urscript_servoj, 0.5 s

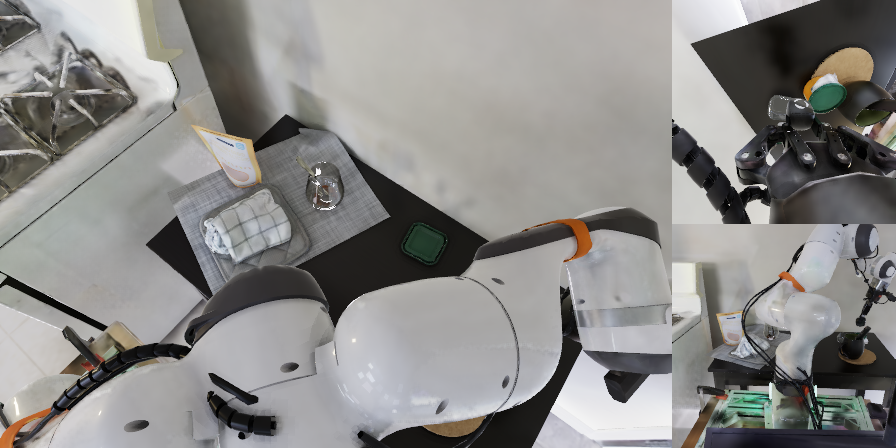R joints -31 42 -6 -76 21 106 -120, 597 -339 156, 0 34 -94, -97 23 8, 36. Camera 232 -205 912, 35 29 -89, 64 -77 -1
servoj([-0.5420, 0.7293, -0.1043, -1.3260, 0.3688, 1.8442, -2.0938])
rq_move(145)

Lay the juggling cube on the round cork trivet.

servoj([-0.6200, 0.5596, -0.1285, -1.5517, 0.3564, 1.8655, -2.2450])
rq_move(254)
